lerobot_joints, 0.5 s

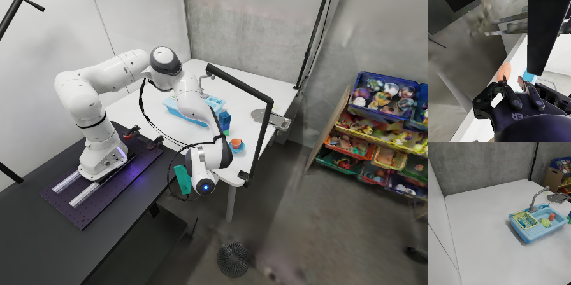R joints -18 80 -59 -119 95 69 -97, 219 -328 56, 57 57 -60, 34 49 80, 38. Camera -265 -733 848, 60 36 -71, 51 -86 -1
{"j1.pos": -18.2, "j2.pos": 80.2, "j3.pos": -58.7, "j4.pos": -119.1, "j5.pos": 95.4, "j6.pos": 69.2, "j7.pos": -97.2, "grip.pos": 43}

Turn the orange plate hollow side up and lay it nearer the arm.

{"j1.pos": -29.6, "j2.pos": 84.7, "j3.pos": -53.9, "j4.pos": -103.7, "j5.pos": 89.4, "j6.pos": 65.0, "j7.pos": -93.4, "grip.pos": 43}
